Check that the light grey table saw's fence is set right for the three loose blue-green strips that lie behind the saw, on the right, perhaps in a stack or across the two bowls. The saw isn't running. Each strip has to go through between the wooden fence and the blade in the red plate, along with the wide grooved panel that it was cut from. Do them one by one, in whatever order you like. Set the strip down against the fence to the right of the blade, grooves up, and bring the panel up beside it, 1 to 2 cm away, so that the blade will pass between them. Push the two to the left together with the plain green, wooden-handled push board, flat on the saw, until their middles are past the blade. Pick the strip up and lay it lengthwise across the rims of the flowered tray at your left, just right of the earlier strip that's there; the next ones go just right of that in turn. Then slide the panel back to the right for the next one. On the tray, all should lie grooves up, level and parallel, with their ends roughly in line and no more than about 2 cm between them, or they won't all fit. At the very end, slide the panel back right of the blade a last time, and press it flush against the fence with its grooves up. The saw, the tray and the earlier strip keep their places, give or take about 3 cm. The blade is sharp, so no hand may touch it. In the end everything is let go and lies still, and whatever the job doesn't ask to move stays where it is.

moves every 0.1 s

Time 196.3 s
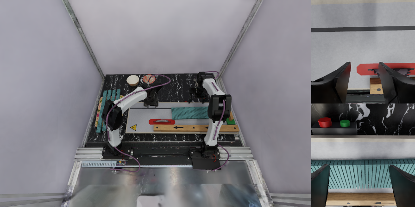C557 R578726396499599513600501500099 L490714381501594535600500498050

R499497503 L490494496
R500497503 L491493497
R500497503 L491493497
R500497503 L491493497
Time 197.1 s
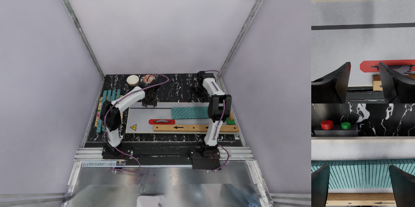C557 R578725398499599515600501499099 L487712381502594534600499497050

R501502498 L500502499
hold
hold
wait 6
R501499509510500499500
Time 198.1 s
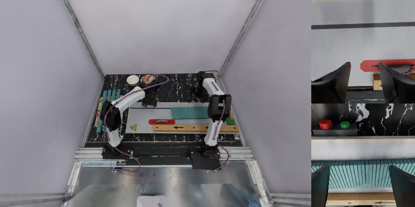C557 R578725397499599514600501499099 L487712380501594534600499497050

R503498518521500499500
R503507512520500499500
R502510508518500499500
R500515506512499500500
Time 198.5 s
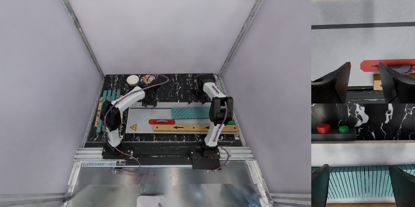C557 R578730397500597525600500499099 L487712380501594534600499497050

R500523501505499500500
R500514500
R500504501
R500500498503500500500
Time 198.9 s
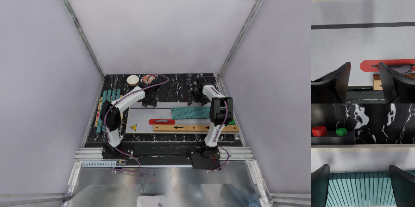C557 R578734396500597526600500499099 L487712380501594534600499497050

R499500492
R499500483
R499496479503500500500
R499495476504500500500
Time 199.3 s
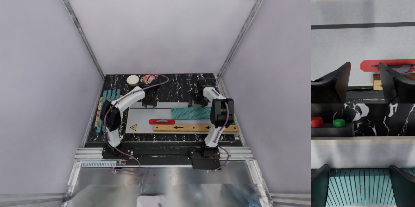C557 R578734391500597526600500499099 L487712380501594534600500497050

R499496475
R499497476
R499498476502500500500
R499499476
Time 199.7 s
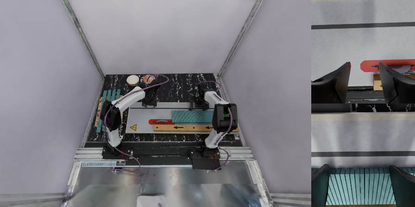C557 R579734383500596527600500499099 L487713380501594533600500497050

R499500476
R499500477
R499500480
R499500484501500500500
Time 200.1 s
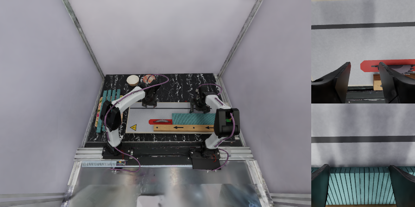C557 R579733378500596529600500498099 L487713380501594533600500497050

R499502482
R499504484
R499505485496500500500
R499505486495500500500
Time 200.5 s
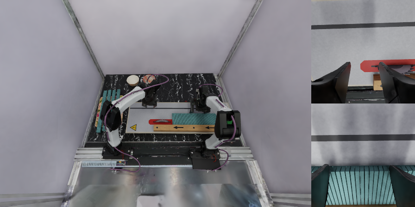C557 R579733378500595532600500498099 L487713380501594533600500497050

R499506485495500500500
R499506488495500500500
R499506491496500500500
R499504498498500500500
R500502506501500500500
R500498510
R501493514
R500477511
R500464506
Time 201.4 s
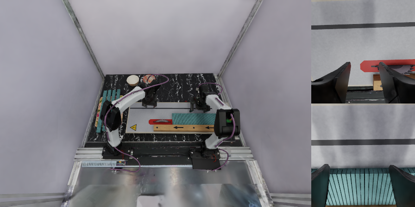C557 R579732380500595531600500498099 L487713381501594533600500497050

R499462506503500500500
R500465508504500500500
R500476506504500500500
R500485504503500500500
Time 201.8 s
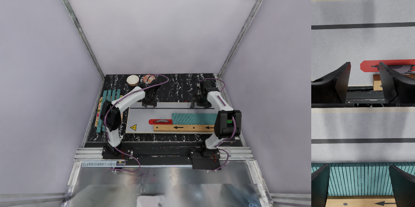C557 R579723383500594533600500498099 L487713381501594533600500497050

R500491501
R500492501
R500492503503500500500
R500491504503500500500
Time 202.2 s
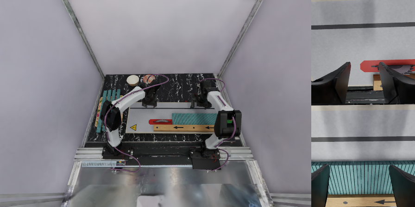C557 R579723382500595532600500498099 L487713381501594533600500497050

R500492504503500500500
R500493504503500500500
R500496502
hold
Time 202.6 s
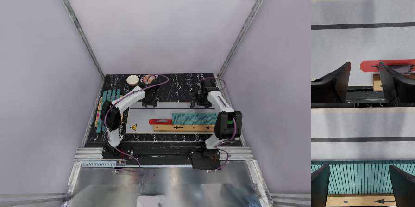C557 R579721383500594535600500498099 L487713381501594533600500497050

hold
hold
hold
hold
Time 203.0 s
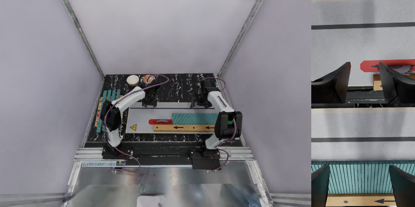C557 R579720383500594535600500498099 L487713381501594533600500497050

hold
hold
hold
hold
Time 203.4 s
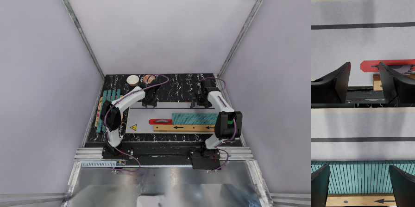C557 R579720383500594535600500498099 L487713381501594533600500497050

hold
hold
hold
hold
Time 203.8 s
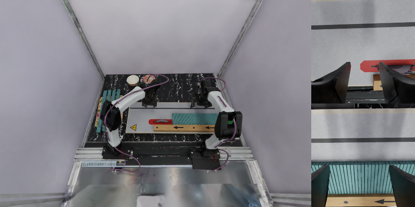C557 R579720383500594535600500498099 L487713381501594533600500497050

done
